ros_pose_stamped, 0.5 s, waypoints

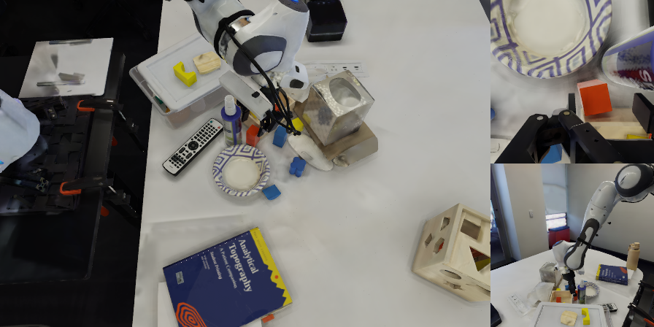R 542 73 69, -22 -15 -96, -62 78 2, 60. Camera 493 -391 783, 3 44 -90, 100 -8 -1
pose: {position: {x: 0.5423, y: 0.0725, z: 0.0691}, orientation: {x: 0.327, y: -0.935, z: 0.035, w: 0.128}}
gripper: {position: 0.0600}

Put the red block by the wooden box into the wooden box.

pose: {position: {x: 0.5441, y: 0.0683, z: 0.0498}, orientation: {x: 0.329, y: -0.935, z: 0.040, w: 0.125}}
gripper: {position: 0.0594}
